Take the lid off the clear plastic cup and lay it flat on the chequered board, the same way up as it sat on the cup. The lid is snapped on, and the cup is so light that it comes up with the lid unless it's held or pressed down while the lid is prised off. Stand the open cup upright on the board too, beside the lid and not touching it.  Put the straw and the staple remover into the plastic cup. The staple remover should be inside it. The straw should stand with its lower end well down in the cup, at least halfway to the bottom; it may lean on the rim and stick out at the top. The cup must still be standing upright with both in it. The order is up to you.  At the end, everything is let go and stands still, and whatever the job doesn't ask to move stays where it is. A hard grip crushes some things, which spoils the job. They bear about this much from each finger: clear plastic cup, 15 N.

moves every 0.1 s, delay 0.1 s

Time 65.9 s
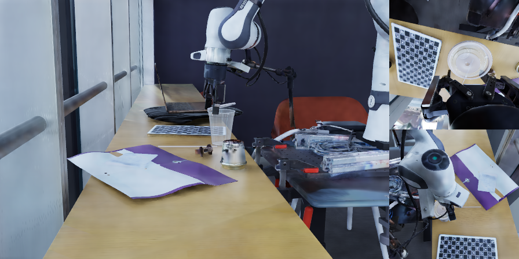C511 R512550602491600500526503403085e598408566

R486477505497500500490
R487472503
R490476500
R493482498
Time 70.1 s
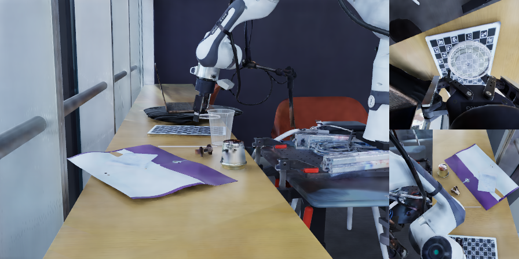C511 R501567655481598502476497403085e584435589

R493517505503504501490
R493517505503503500490
R493517504503503500490
R493518504503503500490
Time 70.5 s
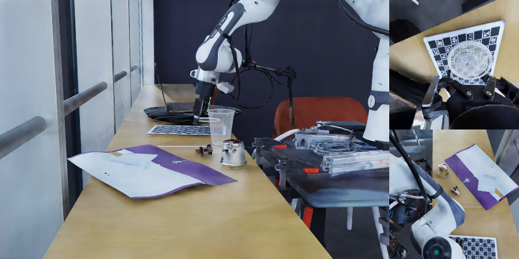C511 R501570655480598502475497403085e583437590

R493519504503503500490
R494516505503503501490
R494514505503503501490
R494511505503503501514
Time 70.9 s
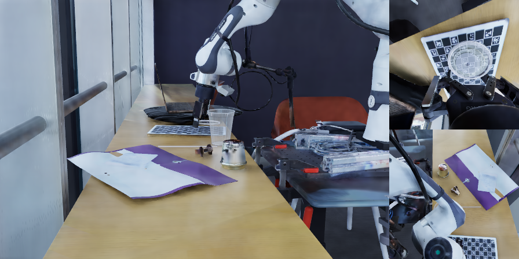C511 R501572655481598502475497403085e582439590

R494509504503502500500
R494508504503502500500
R494508504503502500500
R495508504503502500500
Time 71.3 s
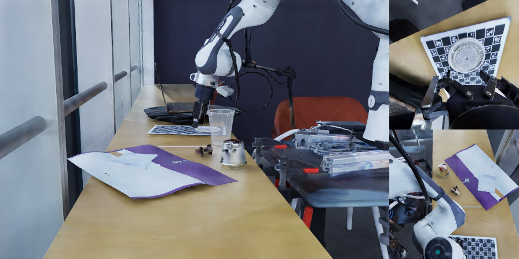C511 R500573655480598503474497403087e582440590

R498507503
R500504503
R501501503
R502498502
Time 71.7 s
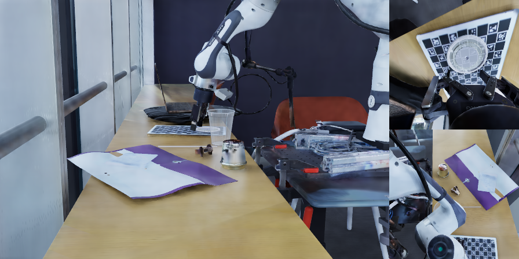C511 R499575655480598505472499404087e580442590

R502497502
R502498500
R502499499
R502499498
